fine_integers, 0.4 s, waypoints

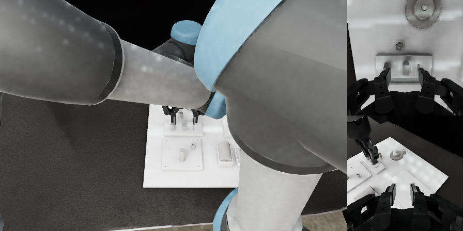R 448 -302 176, 55 48 -68, 66 -75 0, 26. L 507 -70 53, 0 1 -100, -7 -100 -1, 48. Camera -117 6 717, 69 -5 -72, -7 -100 0
44816,-30249,17601,-24810,-9415,-10753,2642,50701,-6978,5277,-31338,1160,44,4843

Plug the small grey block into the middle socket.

44806,-30265,17605,-24815,-9403,-10779,2623,49203,-9956,12879,-31374,1168,0,4860
